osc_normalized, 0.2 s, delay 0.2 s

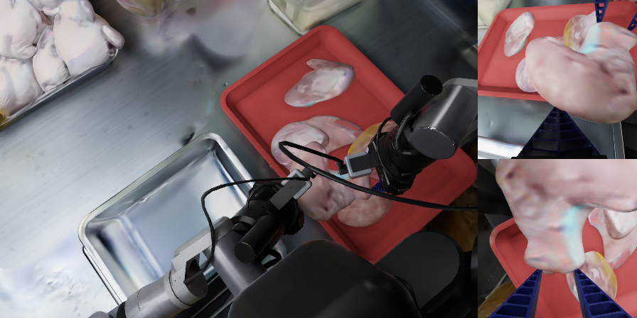R 178 -355 166, 6 21 -98, 91 -41 -3, 45. L 256 -209 155, 17 -74 -66, -99 -14 -9, 0. Camera 141 23 1026, 26 -20 -94, -61 -79 0

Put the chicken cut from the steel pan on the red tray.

[-0.024, -0.051, -0.050, 0.000, 0.000, 0.000, 0.14, -0.028, -0.051, -0.051, -0.007, 0.010, 0.006, 1.00]
